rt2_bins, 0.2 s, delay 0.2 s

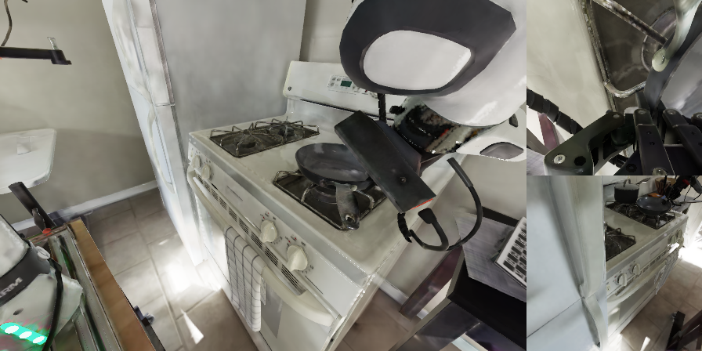R 538 -374 70, 44 26 -86, 35 83 43, 9. Camera 139 -407 284, 66 53 -53, 65 -76 4

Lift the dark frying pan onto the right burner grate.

0 128 128 128 128 128 128 243
